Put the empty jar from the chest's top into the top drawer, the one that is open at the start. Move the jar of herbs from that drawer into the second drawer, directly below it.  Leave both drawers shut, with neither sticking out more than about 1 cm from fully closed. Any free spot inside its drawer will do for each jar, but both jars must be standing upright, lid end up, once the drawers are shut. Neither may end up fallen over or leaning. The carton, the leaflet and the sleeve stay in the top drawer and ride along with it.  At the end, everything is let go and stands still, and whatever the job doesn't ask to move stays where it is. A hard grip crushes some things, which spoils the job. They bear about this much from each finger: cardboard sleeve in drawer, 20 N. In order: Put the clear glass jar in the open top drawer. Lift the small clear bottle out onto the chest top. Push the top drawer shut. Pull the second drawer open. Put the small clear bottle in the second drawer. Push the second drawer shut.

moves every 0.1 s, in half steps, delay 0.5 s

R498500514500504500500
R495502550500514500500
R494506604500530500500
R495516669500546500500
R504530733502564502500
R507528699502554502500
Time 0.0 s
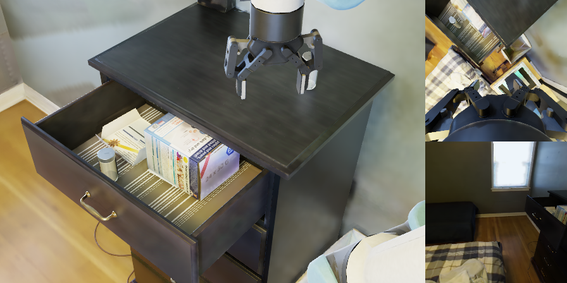C543 R520628417502600499600498510085

R523546733502564502500
R541568760502570502500
R538560711500558500500
R557580734500564500500
R574598738500566500500
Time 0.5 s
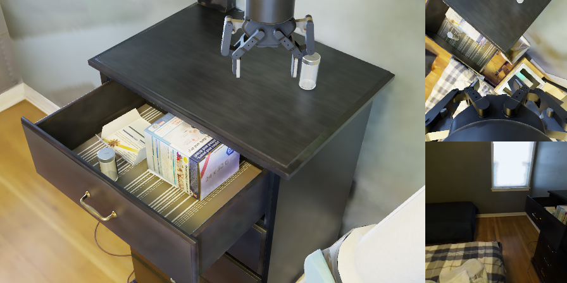C543 R519630434502600499600498493085

R563582688500552502500
R575592688500554502500
R575590664500548502500
R566578634500540500500
R550558594500528500500
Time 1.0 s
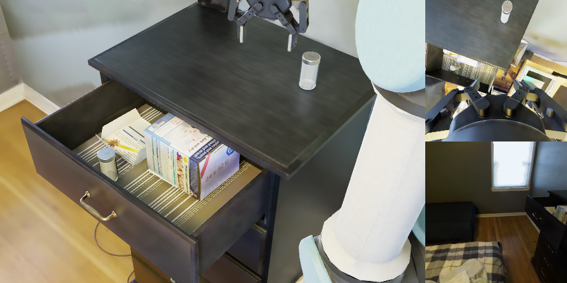C543 R525639472501600500591499458085

R531538557500518500500
R518522529500510500500
R510512514
R505508507
R504504503
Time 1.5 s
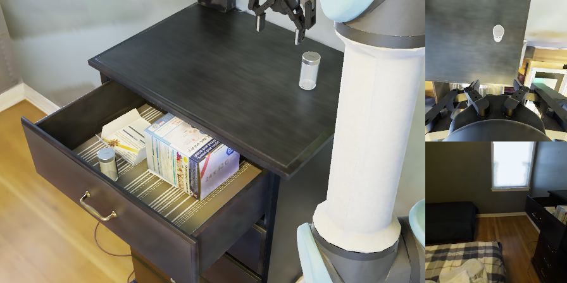C543 R534650496500600500579500438085

R502504502
hold
hold
hold
hold
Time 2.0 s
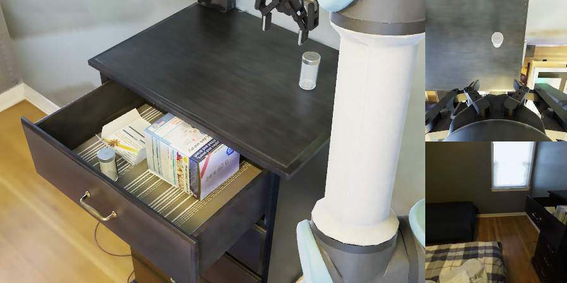C543 R537654501500600500575500434085

hold
R524526534
R585590604
R649656666
R639644650
R641648638
R601604590
R565568555
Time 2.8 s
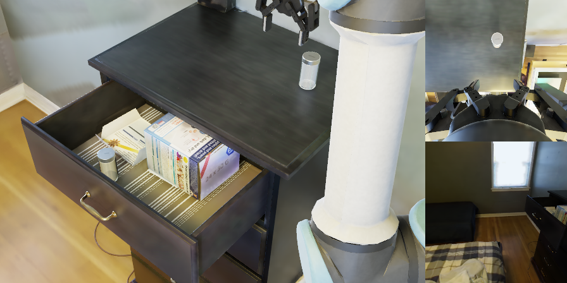C543 R538655502500600500575500434085

R536538529
R518518515
R509508507
R504504503
hold
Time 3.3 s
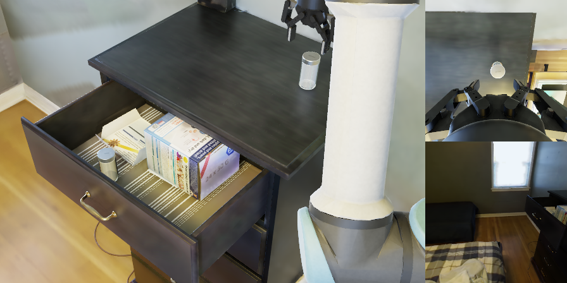C543 R556674523500600500575500434085

hold
R496498497
R496496497
R496498497
R496498497
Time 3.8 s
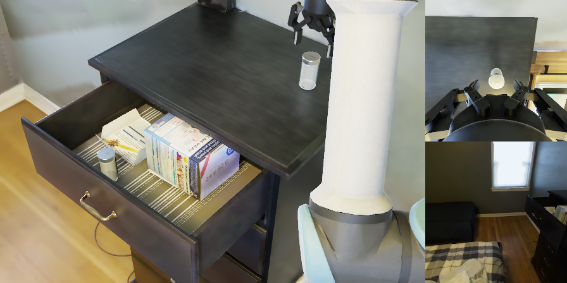C543 R560678526500600500575500434085

R496498497
R498498498
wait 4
R498504498
R497510495
R493520491
R491526489
R491534489
R491538489
R495542493
R497544495
R498540498
R500538500
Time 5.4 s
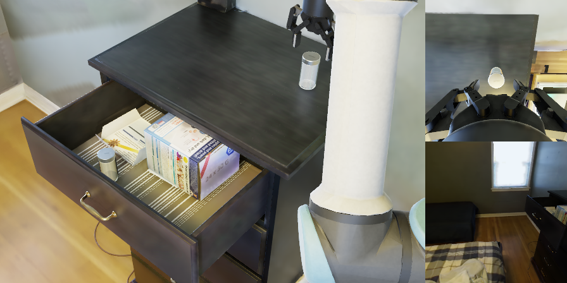C543 R559680524500600500575500434085

R500538500
R500534500
R500530500
R500528500
R500522502500500500479
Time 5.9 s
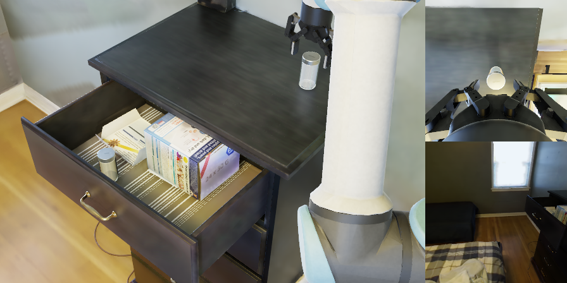C543 R558684523500600500575500434085

R500516502500500500479
R500514502500500500479
R500510500
R500510500498500500486
R500508500
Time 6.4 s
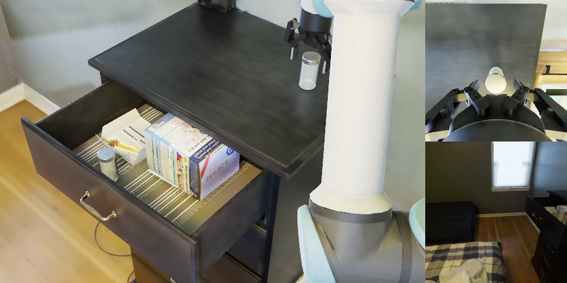C543 R558688523500600500575500434085

R500506500
hold
hold
hold
hold
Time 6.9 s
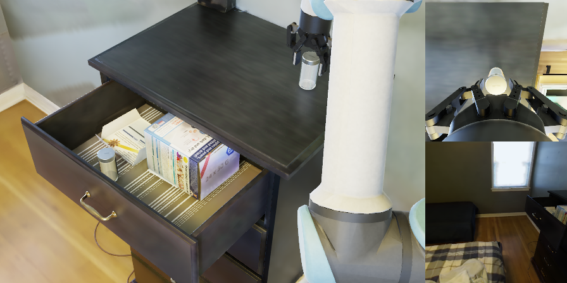C543 R558689523500600500575500434064

hold
R500498500500500500482
R500498500502500500482
R500498500502500500482
hold
R500498500500500500488
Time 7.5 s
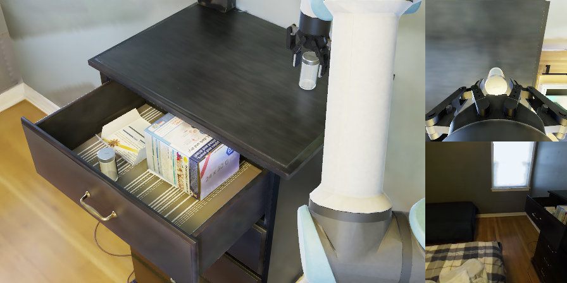C543 R558690523500600499575499434064

hold
hold
hold
hold
hold
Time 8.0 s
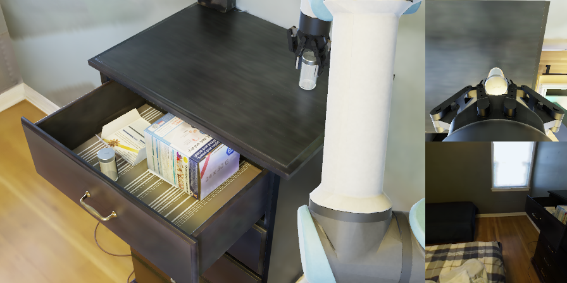C543 R558690523500600500575500434046

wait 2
R500500502500500500484
R500500500500500500484
R500500500500500500478
R500500500500500500478
R500494500500500500482
R500488500500500500482
R500476500500500500482
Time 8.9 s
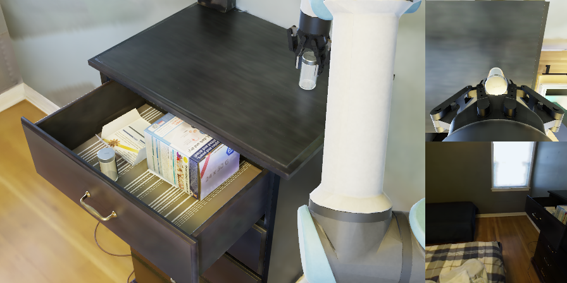C543 R558690523500600500575499434046

R500466500
R500462500
R500462500
R500470500
R500480500
R500488500
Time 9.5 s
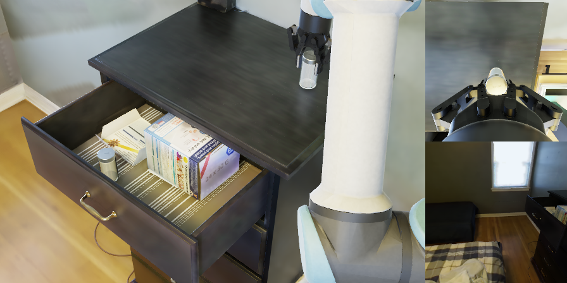C543 R558688523500600499575499434042

R500494500
hold
hold
hold
hold
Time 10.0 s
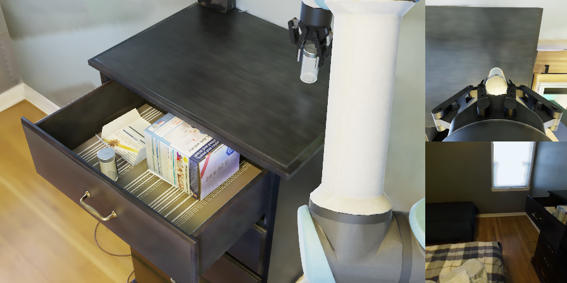C543 R558684523500600499575499434042

hold
R480502495
R430500480
R353500454
R269500416
R297502422
R246502382
R309502405
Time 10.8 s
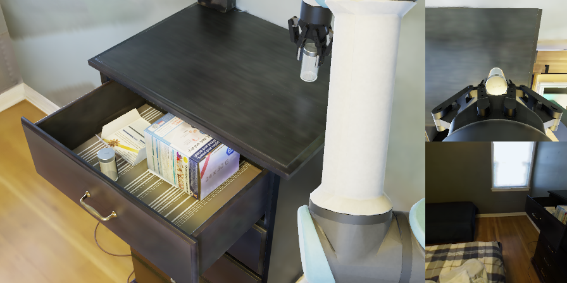C543 R557683523500600500575500434042

R263502361
R320502387
R276502338
R330502370
R296502321
